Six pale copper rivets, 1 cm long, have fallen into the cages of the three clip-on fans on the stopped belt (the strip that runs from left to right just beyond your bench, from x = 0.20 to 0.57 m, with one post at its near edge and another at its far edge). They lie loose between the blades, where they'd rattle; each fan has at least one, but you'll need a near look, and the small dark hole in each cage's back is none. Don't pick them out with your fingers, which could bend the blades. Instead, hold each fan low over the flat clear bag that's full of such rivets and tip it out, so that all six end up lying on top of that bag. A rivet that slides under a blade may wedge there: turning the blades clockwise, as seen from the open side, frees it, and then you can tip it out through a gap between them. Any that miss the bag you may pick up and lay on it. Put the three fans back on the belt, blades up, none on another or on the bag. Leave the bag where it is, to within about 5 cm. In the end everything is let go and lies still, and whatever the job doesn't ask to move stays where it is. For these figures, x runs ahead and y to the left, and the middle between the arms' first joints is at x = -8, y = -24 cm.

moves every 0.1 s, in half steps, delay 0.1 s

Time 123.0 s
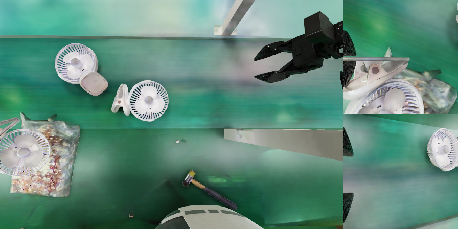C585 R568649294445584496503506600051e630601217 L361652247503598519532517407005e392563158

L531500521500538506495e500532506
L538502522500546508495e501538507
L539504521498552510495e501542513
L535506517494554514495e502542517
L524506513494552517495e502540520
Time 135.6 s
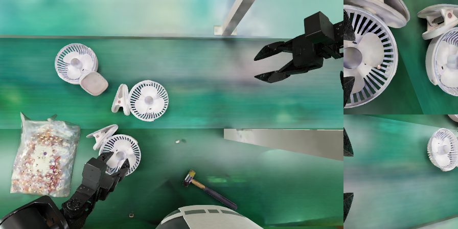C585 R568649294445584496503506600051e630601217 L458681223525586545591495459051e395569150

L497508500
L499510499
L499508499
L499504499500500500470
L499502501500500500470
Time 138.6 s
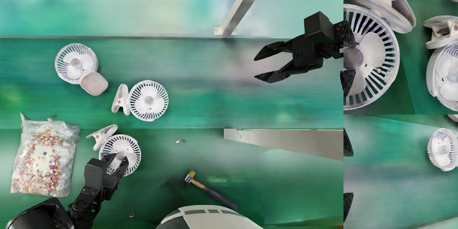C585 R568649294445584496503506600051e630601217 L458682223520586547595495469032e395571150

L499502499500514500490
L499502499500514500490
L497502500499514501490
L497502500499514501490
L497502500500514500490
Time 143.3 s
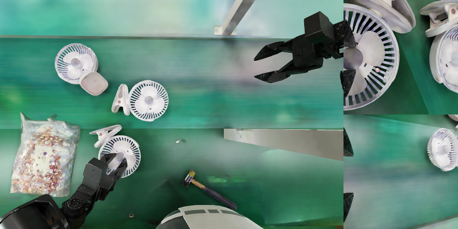C585 R568649294445584496503506600051e630601217 L458682222526586543590495456031e394568151

L504482507
L505488509
L504494507
L504494504
L503494506
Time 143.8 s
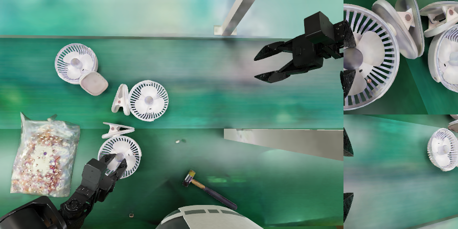C585 R568649294445584496503506600051e630601217 L458680222526586543590495456031e395568150

L504494507
L503496506
L503496503
hold
hold
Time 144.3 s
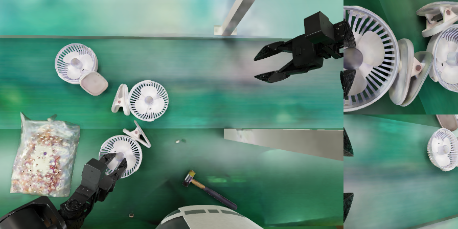C585 R568649294445584496503506600051e630601217 L459680222526586544590495456031e395568150

hold
hold
L500500500500492500490
L499500501500484500490
L501500499500480500490
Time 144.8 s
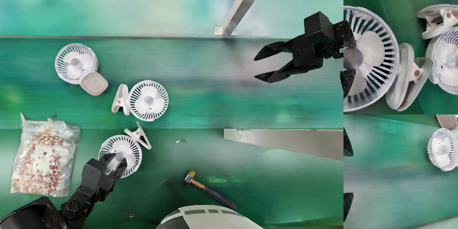C585 R568649294445584496503506600051e630601217 L458680222524586546592495461031e395568149

L503500500500480500490
L504500499500482500490
L503500500500482500490
L503500497499482501490
L504500499499480501490
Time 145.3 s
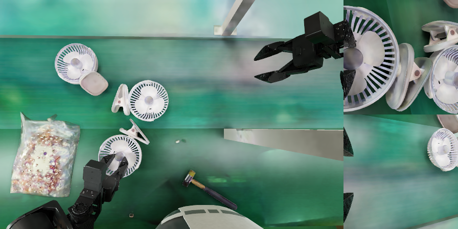C585 R568649294445584496503506600051e630601217 L458680222514586549597497478031e397572147

L506500500500480500490
L503500500501482499490
L501500499500482500490
L501500499500480500490e507520496
L506500500500488500490e503512503
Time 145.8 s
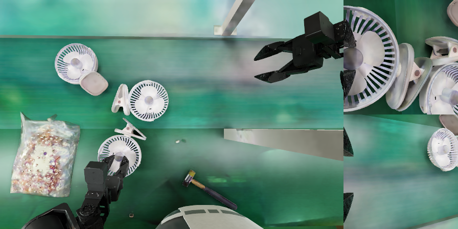C585 R568649294445584496503506600051e630601217 L458679223505586551600497496031e398576145

L506502497
hold
hold
hold
hold
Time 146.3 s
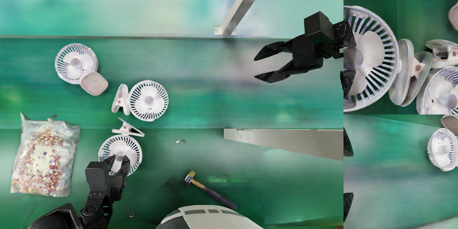C585 R568649294445584496503506600051e630601217 L458680222504586551600497497031e399578145

hold
hold
hold
hold
hold
hold
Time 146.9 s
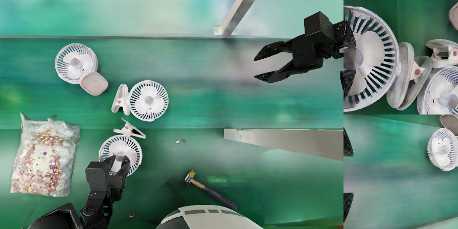C585 R568649294445584496503506600051e630601217 L458680222504586551600497497031e398577146

hold
hold
L500500497499508499490
L500502494497514500490
L496502496499510501490
L499502496499510501490
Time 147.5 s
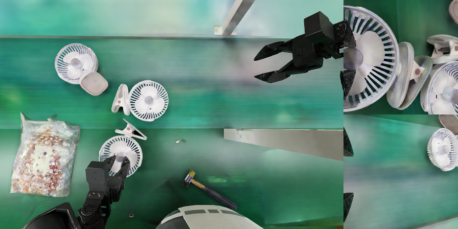C585 R568649294445584496503506600051e630601217 L458680222507587550600497491031e397575148

L499504493497514500490
L499502496499510501490
L494502497499510501490
L497504494497514500490
L494504497499510501490
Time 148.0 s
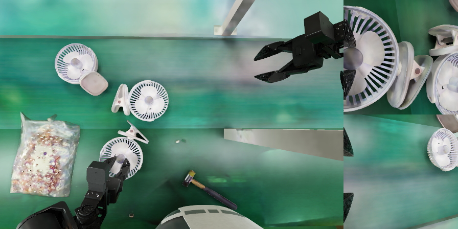C585 R568649294445584496503506600051e630601217 L459680220513588547598496480031e396572150

L494502500499510501490
L499502499500516500490
L496502501500518500490
L493502498499516499490
L493502501500516500490
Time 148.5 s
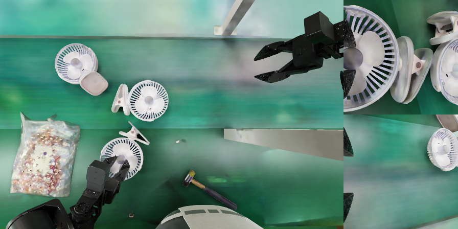C585 R568649294445584496503506600051e630601217 L459680220520588544594495467031e395569151

L493502501500516500490e495486510
L496502498499516499490
L494502500500516500490
L494502500500516500490
L494502500499516499490
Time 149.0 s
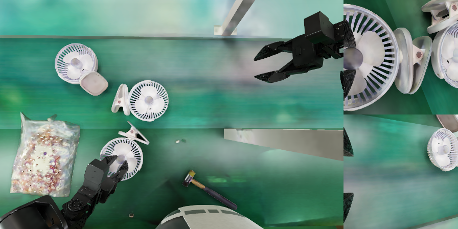C585 R568649294445584496503506600051e630601217 L459680220527587540588494453031e394567153

L493502501499516499490
L494502503500516500490
L496502501500510500490
L496502501
L494502500
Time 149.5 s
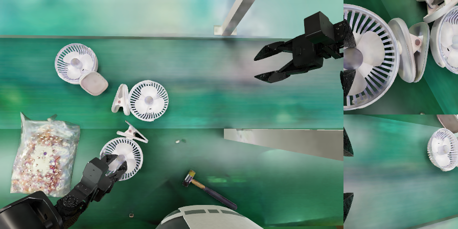C585 R568649294445584496503506600051e630601217 L459680220532587537583493444031e393565154

L496502498
L496502498
hold
hold
hold
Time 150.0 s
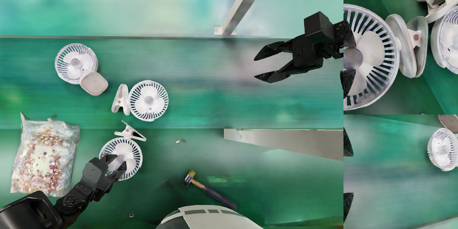C585 R568649294445584496503506600051e630601217 L459681220532587537583493444031e393565154

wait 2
L500500500499508501490
L500500500497516500490
L500500500497520500490
L499502501499520499490
L500502500499520499490
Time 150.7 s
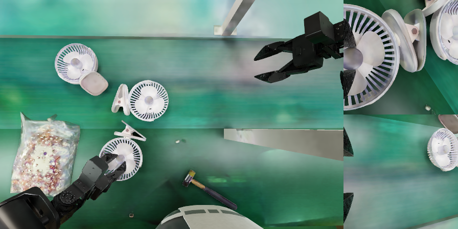C585 R568649294445584496503506600051e630601217 L459680220537587531575491434031e393564156

L497502500497518500490
L497502500497520500490
L497502500499520499490
L497502500499518499490
L497502500499518499490
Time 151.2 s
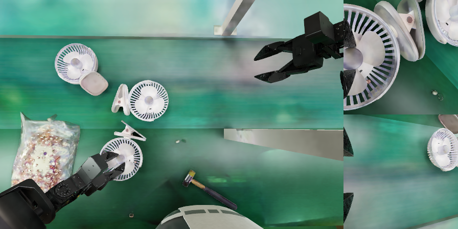C585 R568649294445584496503506600051e630601217 L459680220543587523562489423031e392564159

L500502500499520499490
L500502500499520499490
L499502499499520499490
L497502500501520499490
L499502499500518497490
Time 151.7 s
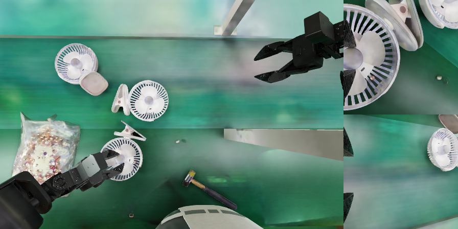C585 R568649294445584496503506600051e630601217 L459681220548586514547488413031e391564163

L501502499499518499490
L501502501499520499490
L499502501499520499490
L497502503499520499490
L499502501500518500490
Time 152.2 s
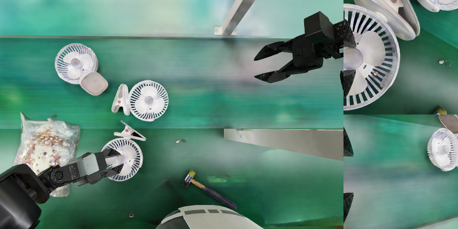C585 R568649294445584496503506600051e630601217 L459680219552585504531486406031e390564166

L499502501500510500490
hold
hold
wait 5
L500502500500506500490
L500502500497512500490
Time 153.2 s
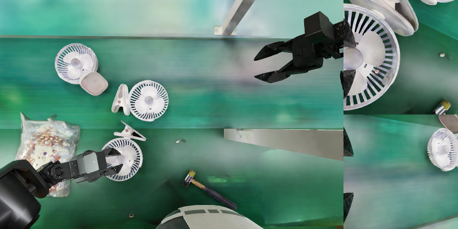C585 R568649294445584496503506600051e630601217 L459681219552585501525486404031e390565169

L500502500496514498490
L500502500496514498490
L500502500497512500490
L500500500499512499490
L500498500500514497490
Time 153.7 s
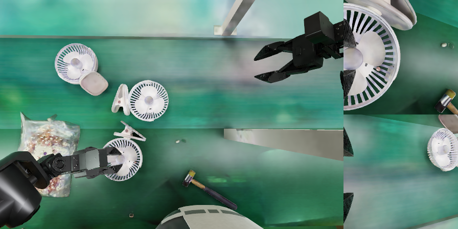C585 R568649294445584496503506600051e630601217 L459681219552585492514483402031e389566173

L500498500500514497490
L503498500499514499490
L503498500499514499490
L504498502500508497490
L503498500
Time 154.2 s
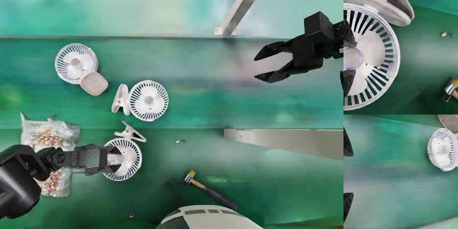C585 R568649294445584496503506600051e630601217 L459681219552584486503482402031e389566176

hold
L503498497
L503498497
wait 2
L503500500500494500490
L503500500501486501490
L500500500501482501490
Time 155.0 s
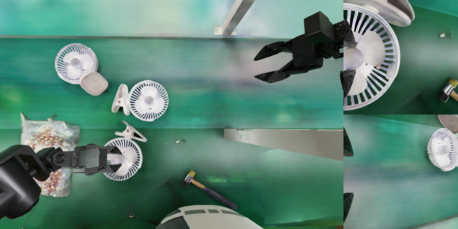C585 R568649294445584496503506600051e630601217 L459681220553584489508483402031e389566175

L500498497500482500490
L500500497500482503490
L501500499500482503490
L501500499500484500490
L500500500500484500490
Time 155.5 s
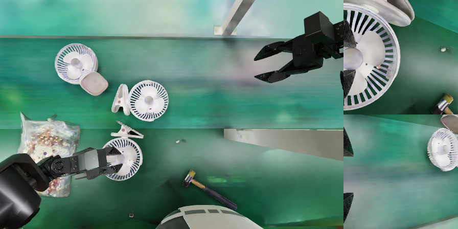C585 R568649294445584496503506600051e630601217 L459681220553585498523483404031e390565170

L500500500501482501490
L500500500501482501490
L500500497501482501490
L500500500501484501490
L501500499500490500490
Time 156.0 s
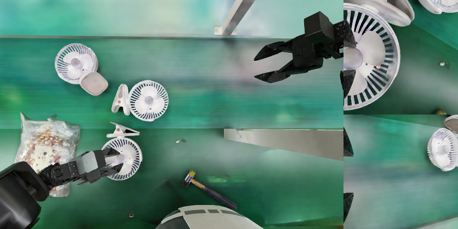C585 R568649294445584496503506600051e630601217 L459681220552585507538485409031e390564167

hold
hold
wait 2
L500498500497506500490
L500498500496512498490
L498500504497516500490
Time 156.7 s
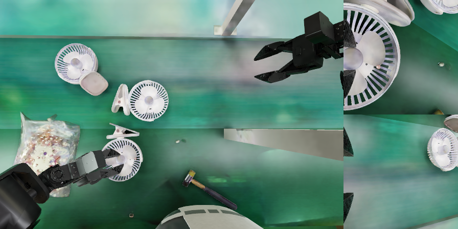C585 R568649294445584496503506600051e630601217 L459681219553585504535482408031e390564167

L497500503497514500490
L500500503499514499490
L498500504499514499490
L498500504500510500490
L498500504
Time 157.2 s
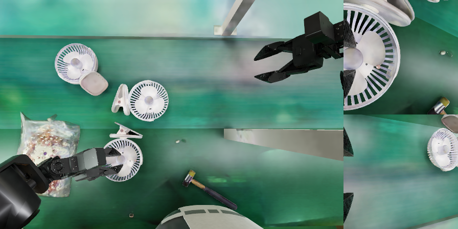C585 R568649294445584496503506600051e630601217 L459681219553585497525481405031e390565170

hold
hold
hold
L500500500500492500490
L500502500501486501490
L500502497501482501490
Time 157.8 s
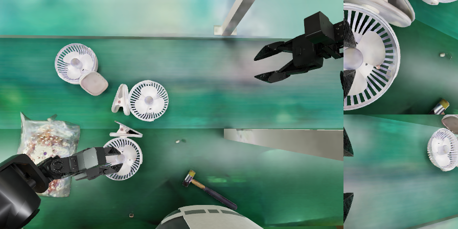C585 R568649294445584496503506600051e630601217 L459681220553585500529482406031e390565170

L500500497500482500490
L500500497499482501490
L500500500500482503490
L501498499501484501490
L500498497501484501490
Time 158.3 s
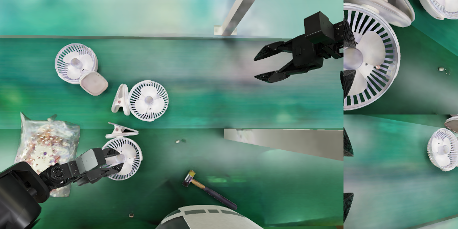C585 R568649294445584496503506600051e630601217 L459681220551586509544483412031e390564166

L500500497501482501490
L501500499500482500490
L501500499499482501490
L500500500500484503490
L501498499501492501490
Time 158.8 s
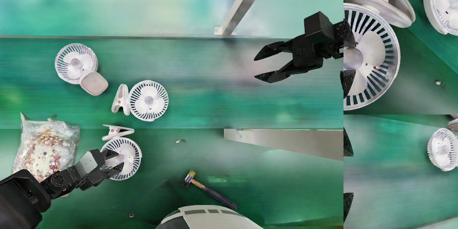C585 R568649294445584496503506600051e630601217 L459681220547586517557484420031e391564162

hold
hold
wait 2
L501474499
L501448499500498497490
L501430504502498490490
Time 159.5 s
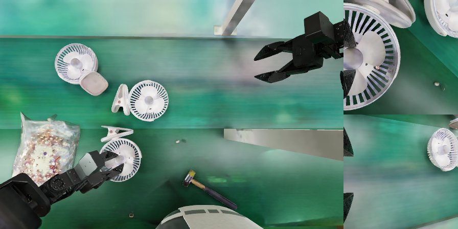C585 R568649294445584496503506600051e630601217 L459676219548586517558483420031e392562157

L498428504502498487490
L498440507505498490490
L503452509504500493490
L511450509
L518442513
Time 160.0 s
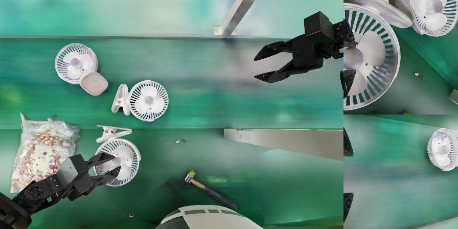C585 R568649294445584496503506600051e630601217 L460662220554582518557480421031e396558146

L522436518
L521436519501500499490
L512460513
L504486510
L499498501
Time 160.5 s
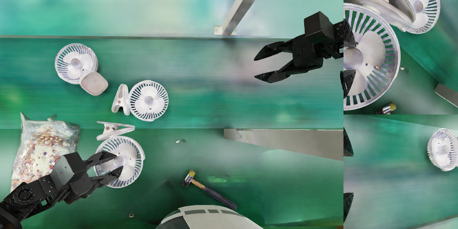C585 R568649294445584496503506600051e630601217 L464651222555581519557479421031e397558144

hold
hold
L501500501e500502500
L503502506501498499490e501510499
L505504509501496499490e502520496
L505506514501492499490e503532494
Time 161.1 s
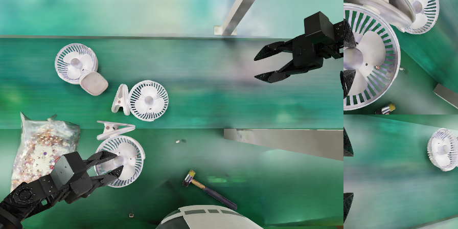C585 R568649294445584496503506600051e630601217 L465651223555581520558480421031e397561144

L511506520503490497490e504544493
L518508525504490496490e506552495
L525508526504490496490e507560499
L530508526503490494490e508568506
L537506528504492493490e510572510
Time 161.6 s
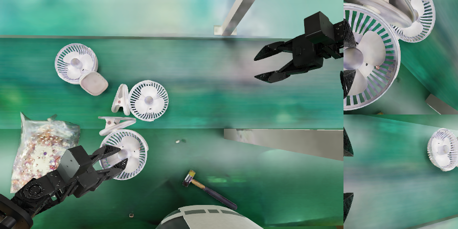C585 R568649294445584496503506600051e630601217 L468654229555579526565480426031e399574145

L544504530504494493490e511576520
L550502530504498496490e510578531
L556498530504502496490e512578541
L559496530507504496490e513574546
L559494527507508499490e516568551
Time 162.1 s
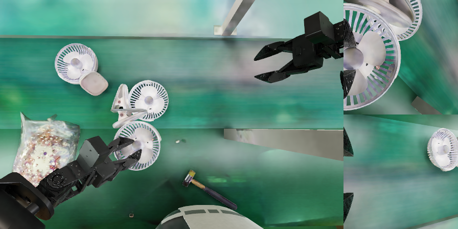C585 R568649294445584496503506600051e630601217 L480655236556577530565481427031e401591152

L559494521506510500490e514562561
L557490523508512500490e514554564
L550492518508514503490e514546564
L543492517508514506490e514540567
L539490515508514506490e512532565
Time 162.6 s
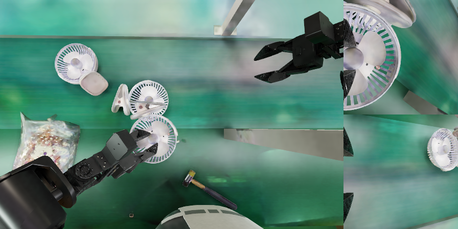C585 R568649294445584496503506600051e630601217 L492654240557577529558487420031e404604166

L534490515510514507490e513524560
L525492512510512507490e511518553
L520492509505510506490e507512543
L513494507504508504490e506508533
L508496509506504503490e504504518
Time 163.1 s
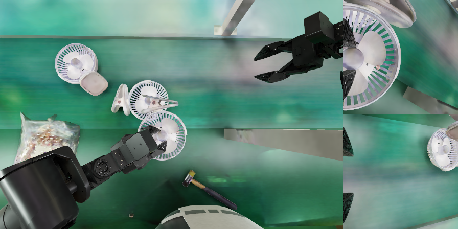C585 R568649294445584496503506600051e630601217 L497652243555579528551495414031e407609177

L504500502e501502507
hold
hold
hold
hold
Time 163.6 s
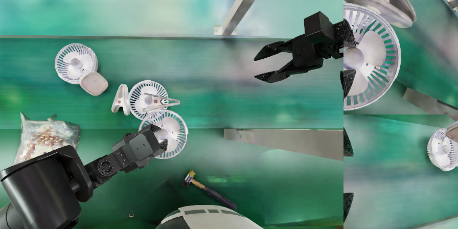C585 R568649294445584496503506600051e630601217 L498652243555579529550497414031e408610180

L504502510499498499490e507508507
L516510532497492494490e519522518
L531520562497484491490e536538529
L553530579496482487490e554548545
L575540588495482486490e569552558
L592548589493484490490e582550572
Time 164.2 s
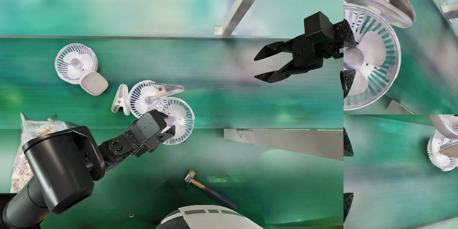C585 R568649294445584496503506600051e630601217 L507658258557575534560490421031e418617189

L608552579495490494490e590542583
L616548567497494500490e591528587
L612546551498498507490e588516584
L599536538501502510490e579504577
L576526528503504509490e561498558
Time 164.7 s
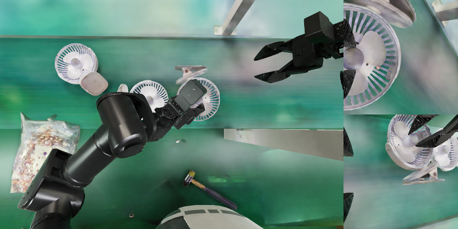C585 R568649294445584496503506600051e630601217 L532670275553577536565491425031e436624206

L545516515501504507490e539496535
L517506509e518498516
L504500504
hold
hold
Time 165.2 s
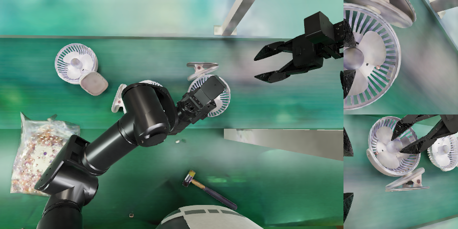C585 R568649294445584496503506600051e630601217 L538672277551578536564493424031e443624213

hold
L500508500497500500490
L501516499494500500490
L501518499492500500490
L501516501494500500490e491488517
L500514500494500500490e487484518
L493516501
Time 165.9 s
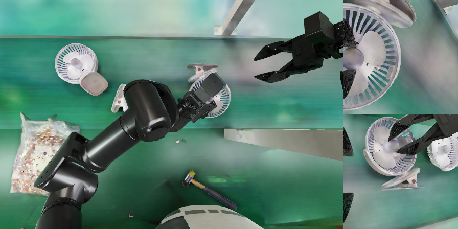C585 R568649294445584496503506600051e630601217 L539675276552580531564488424031e443623214

L494514503496500501490
L499512501
L499510501496500501490
L500510500e494488514
L501508501496500498490e491488514
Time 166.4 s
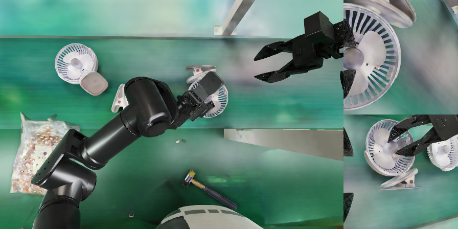C585 R568649294445584496503506600051e630601217 L539678276552581528564486424031e443621216

L494510503
L494510500496500501490
L497508500
L499506501
L503506500
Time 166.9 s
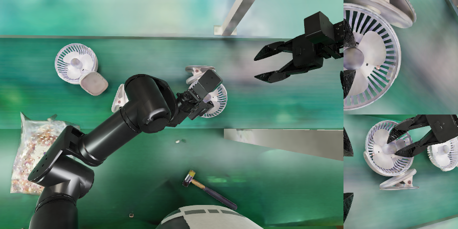C585 R568649294445584496503506600051e630601217 L538680276551582527564485425031e442620218

L503508500e494492508
L500508500e494492508
L493508501
L494506503
L499506501
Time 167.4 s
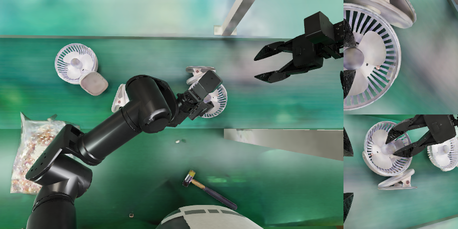C585 R568649294445584496503506600051e629601217 L538681276551582526564485424031e441619219

L499504501
hold
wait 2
R491508508501500501500e491508503
R468526527504496504500e466524516
R437550544505492506500e431542532
